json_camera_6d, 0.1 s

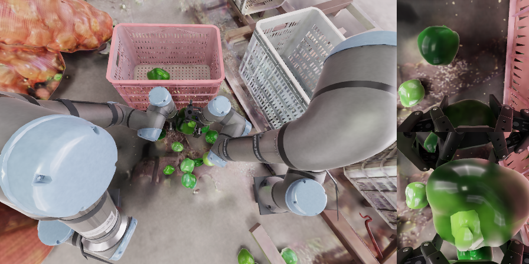R -20 -33 878, -33 21 92, 16 -95 27, 87. L -127 -55 878, 4 24 97, 0 -97 24, 74. Camera 905, 6 -31 -95
{"right": {"position": [-0.020, -0.033, 0.878], "rotation": [-0.931, -0.241, -0.275, 0.164, -0.948, 0.274], "gripper": 0.087}, "left": {"position": [-0.127, -0.055, 0.878], "rotation": [-0.999, 0.007, 0.043, 0.003, -0.972, 0.236], "gripper": 0.074}}

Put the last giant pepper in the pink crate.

{"right": {"position": [-0.018, -0.052, 0.801], "rotation": [-0.927, -0.258, -0.272, 0.178, -0.942, 0.286], "gripper": 0.087}, "left": {"position": [-0.118, -0.075, 0.804], "rotation": [-0.998, -0.013, 0.066, 0.029, -0.969, 0.246], "gripper": 0.074}}
